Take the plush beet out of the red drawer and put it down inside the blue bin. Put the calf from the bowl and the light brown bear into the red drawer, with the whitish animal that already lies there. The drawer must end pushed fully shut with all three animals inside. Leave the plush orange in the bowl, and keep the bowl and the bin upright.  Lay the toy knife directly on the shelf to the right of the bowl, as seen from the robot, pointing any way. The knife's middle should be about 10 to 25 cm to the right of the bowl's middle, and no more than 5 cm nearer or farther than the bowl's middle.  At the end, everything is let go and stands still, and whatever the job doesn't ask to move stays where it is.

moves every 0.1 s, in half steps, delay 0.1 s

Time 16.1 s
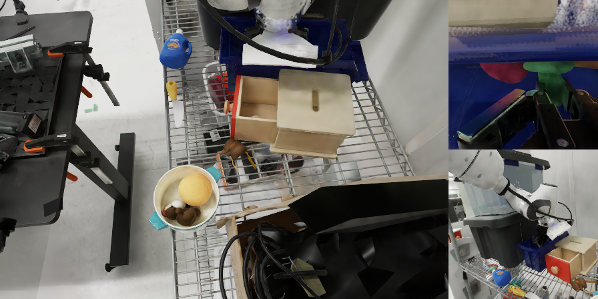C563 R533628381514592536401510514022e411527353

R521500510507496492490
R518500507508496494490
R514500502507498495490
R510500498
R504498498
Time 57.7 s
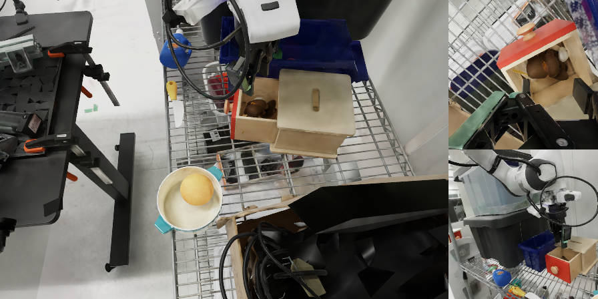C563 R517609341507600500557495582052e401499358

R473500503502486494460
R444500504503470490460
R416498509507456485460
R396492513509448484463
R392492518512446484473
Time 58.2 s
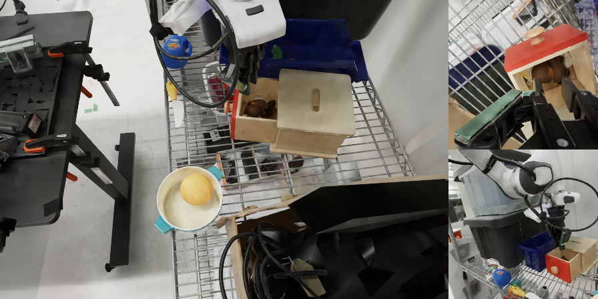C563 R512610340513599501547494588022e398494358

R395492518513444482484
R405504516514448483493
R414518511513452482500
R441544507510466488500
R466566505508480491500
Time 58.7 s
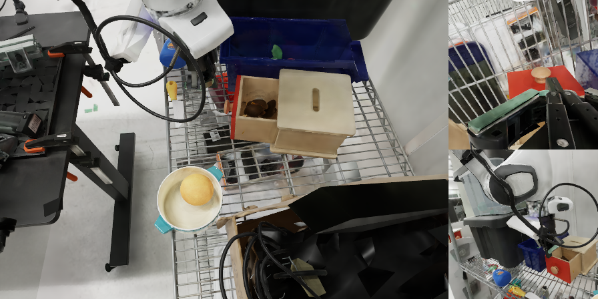C563 R495613343520597510517486598000e389482353

R488584505505490494500
R505570504505494494500
R534574500504496495500
R559576496504498495500
R569566493504500495500
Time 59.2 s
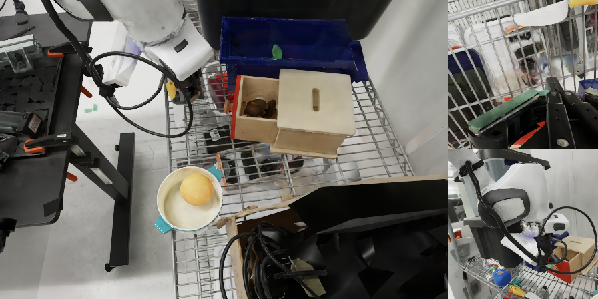C563 R489624344520597512510485598000e392484350

R590552490505500494500
R604536487507500495500
R615524486507500495500
R619518484507500498500
R617518484
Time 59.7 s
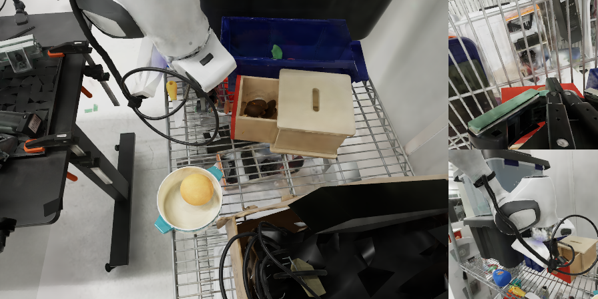C563 R500629344522597512509485598000e398493350

R609520481
R594522483
R582522484
R570524486
R561524487
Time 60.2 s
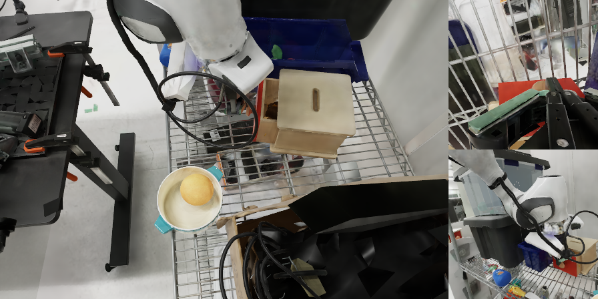C563 R513629343523596513509484598000e403501350

R553524488
R549522486
R546520487
R539518486
R537518487
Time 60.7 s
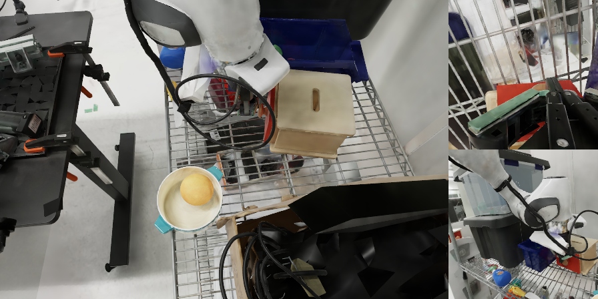C563 R519630342523596513509484598000e405506349

R537518487
R535518488
R530516486
R525516487
R522516487
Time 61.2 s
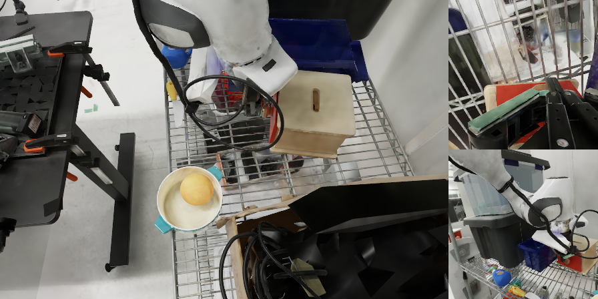C563 R522630342523596513509484598000e406508349

R519516487
R518516489
R520510489
R522500493
R524488500
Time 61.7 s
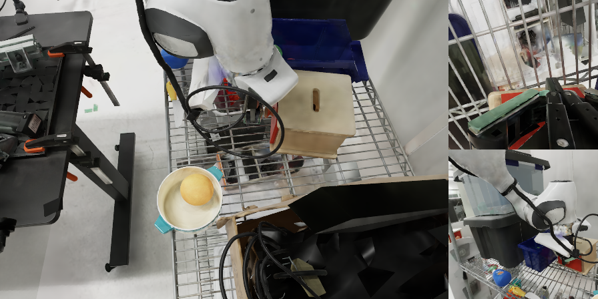C563 R522633340521597514510484598000e408511348

R520484504
R513484506
R505490504
R499496502
R496498502
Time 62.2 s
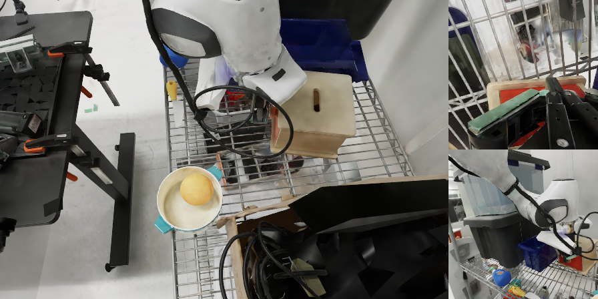C563 R525632340522596515510483598000e408513348

R496498502
R496500502
R496500502
R496500502
R496500502
R496500502
R496500502
R496500502
R467492501498488499534
R439482497497478497534
R419476496497470497531
R404468501500460497521
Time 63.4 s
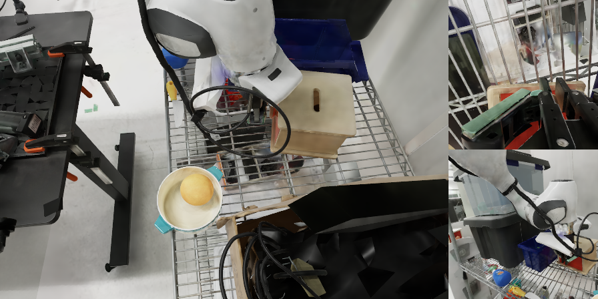C563 R522632340522597514505484599018e407510348

R395462505500452497511
R404464507500446497500
R415468506498442496500
R426474510498442493500
R430478511498442493500
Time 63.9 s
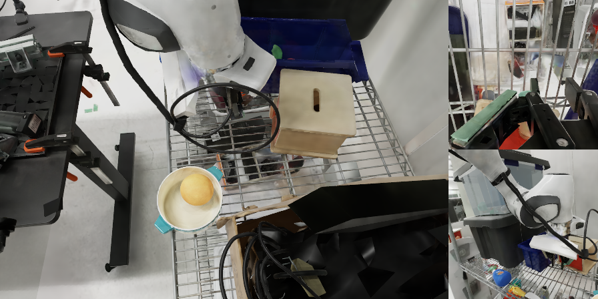C563 R508629342518597519477486596035e402498344

R429480512498442493500
R429480512497442495500
R430478514498442493500
R430478514498442493500
R431478512498442493500
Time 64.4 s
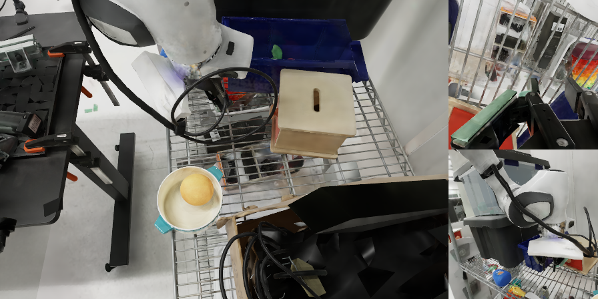C563 R496627346513596523445488583035e397492341

R436478510498442493500
R440480509498442493500
R444482510498440493500
R448484511498440493500
R451484511497442495500
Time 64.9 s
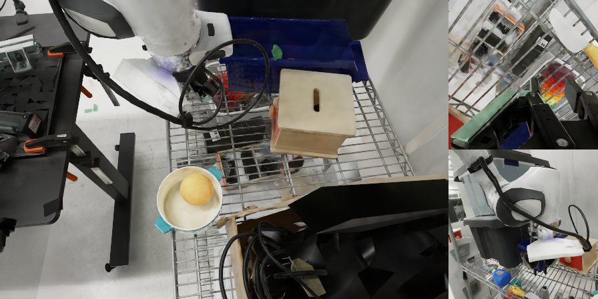C563 R486626349508597525420492559035e393487338

R453484512498442496500
R451484514498442496500
R450486518500442497500
R449488519500442497500
R450490521498442496500
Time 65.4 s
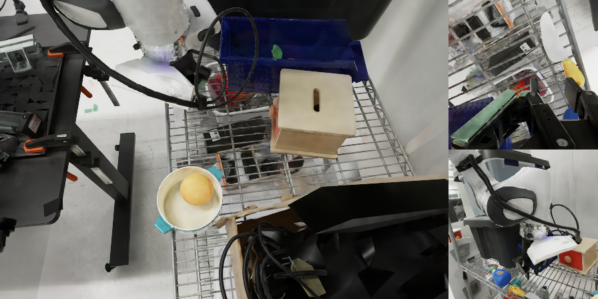C563 R479626354503597524404496528035e391484338

R455492522498444496500
R465490512500458497500
R474490509500460497500
R479490506500462497500
R482492506500464497500
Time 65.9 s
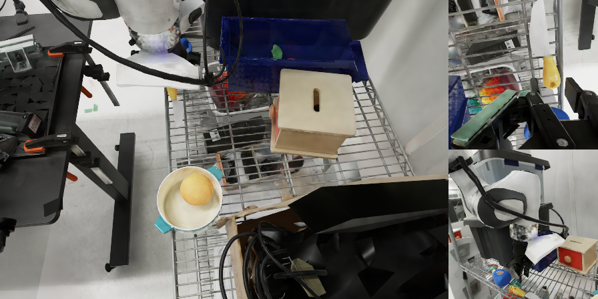C563 R472627359498598522400498500035e389482338

R485490503501472498500
R485490503501474498500
R487492502501472498500
R486492504500470500500
R488492505500470500500
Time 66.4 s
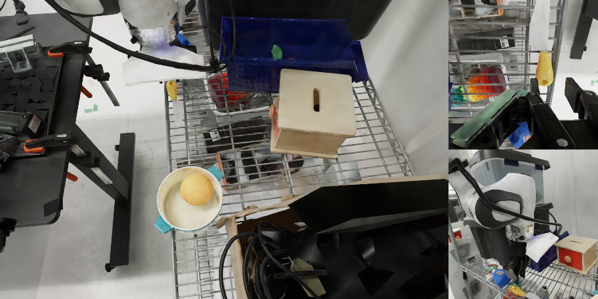C563 R470628361496598520401500483035e389482339

R492492501500478500500
R494492498502486501500
R495490493502490501500
R497490492502494501500
R497490492502494501500
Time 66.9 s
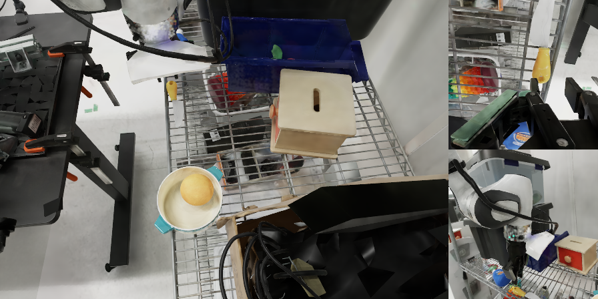C563 R469628362495598519403500474035e389482339

R497490492
R498490493
R500490494
R500494497
hold
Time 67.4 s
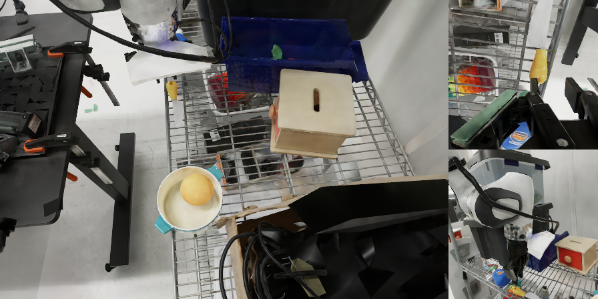C563 R469627361494598519404500472035e389482338

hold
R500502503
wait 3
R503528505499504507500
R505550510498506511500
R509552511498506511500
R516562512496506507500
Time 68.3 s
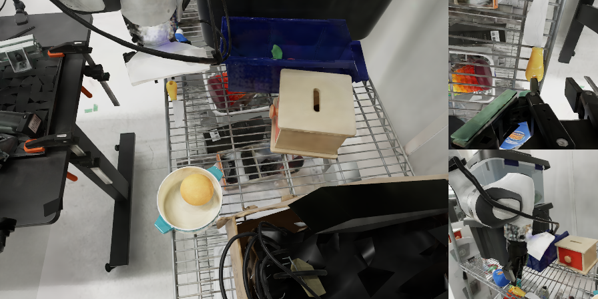C563 R467628362491598520404497471035e389483338

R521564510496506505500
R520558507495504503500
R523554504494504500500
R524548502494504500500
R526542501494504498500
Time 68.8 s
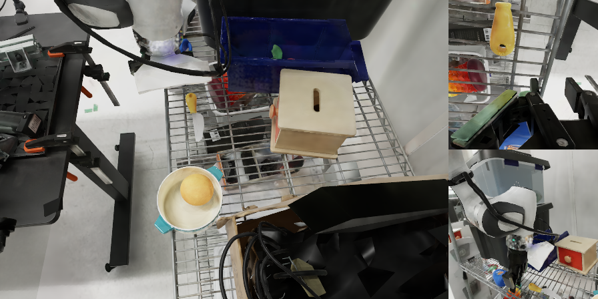C563 R466636364487597521404494472035e394488338

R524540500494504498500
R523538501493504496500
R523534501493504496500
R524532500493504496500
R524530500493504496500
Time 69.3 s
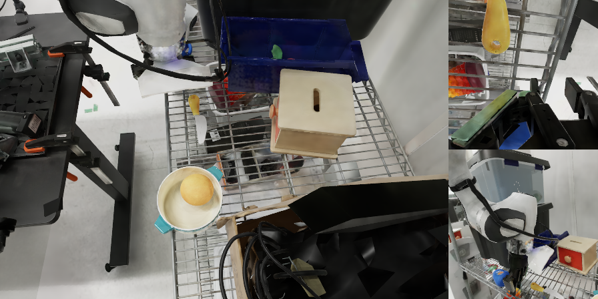C563 R466639365486597521404493472035e396490338

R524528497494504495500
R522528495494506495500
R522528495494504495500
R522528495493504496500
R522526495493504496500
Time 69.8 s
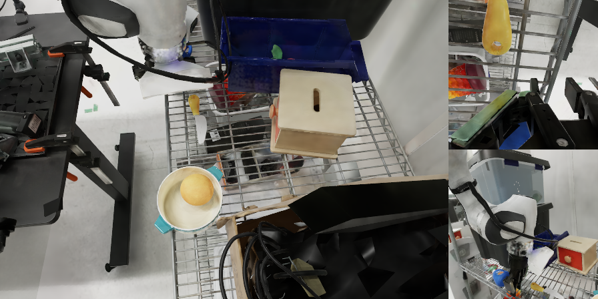C563 R467641365487597521404493472035e397491338

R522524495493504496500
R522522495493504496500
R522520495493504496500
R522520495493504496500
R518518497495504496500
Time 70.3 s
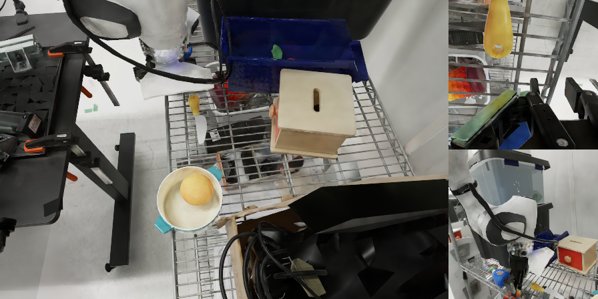C563 R468642365487597520404493472035e397492338

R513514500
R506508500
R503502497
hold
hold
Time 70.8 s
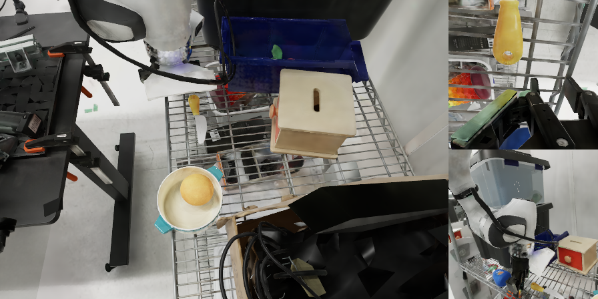C563 R470644365489598519404494474035e399494339

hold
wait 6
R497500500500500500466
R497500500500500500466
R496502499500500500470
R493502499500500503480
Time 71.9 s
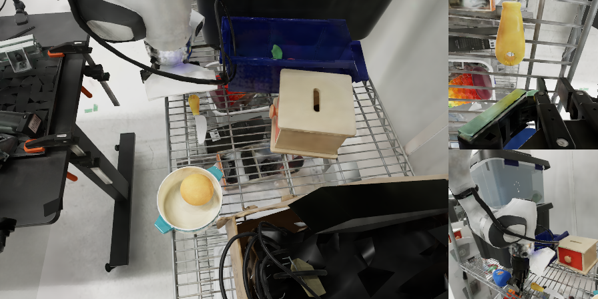C563 R470643365490598518404495474015e399494339

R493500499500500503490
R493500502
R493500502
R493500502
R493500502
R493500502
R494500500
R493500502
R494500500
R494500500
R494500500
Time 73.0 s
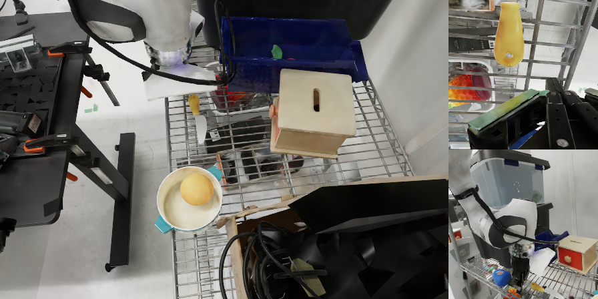C563 R470644365489598518404494474000e399494339

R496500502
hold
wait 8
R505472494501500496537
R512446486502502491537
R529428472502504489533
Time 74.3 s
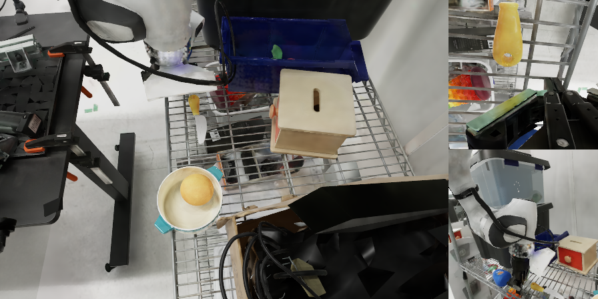C563 R470643364489598518404494474009e398493339

R544414461503504487524
R559424450503502490514
R565440445504500493500
R557458462504498493500
R555490473504496493500
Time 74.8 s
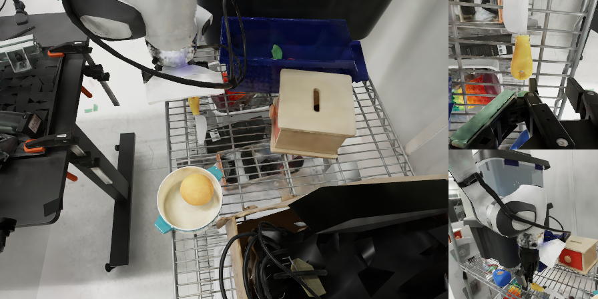C563 R476635355493598519402497478038e396491336

R550512485502494494500
R546524492504494495500
R539530497504494495500
R535530499502494494500
R531524501502494494500
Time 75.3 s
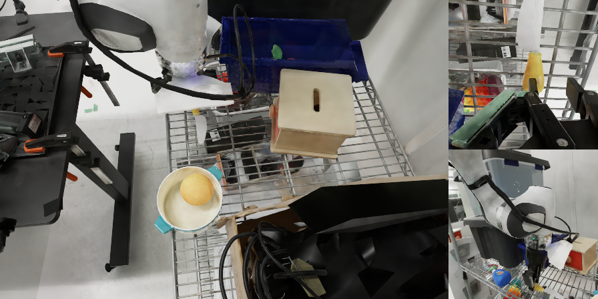C563 R480638353493598520402497478038e398494334

R531514501501494493500
R533510502499494492500
R529514504501494493500
R527516505501496493500
R527518505501496493500
